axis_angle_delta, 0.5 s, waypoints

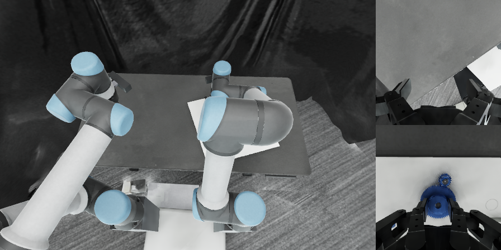R 552 -171 39, 0 0 -100, 28 -96 0, 31. L 332 252 310, 1 1 -100, -65 -76 -1, 85. Camera -92 -42 1046, 46 2 -89, 1 -100 -2

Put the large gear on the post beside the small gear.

right position: 0.0 0.0 -0.1; gripper: 4.5
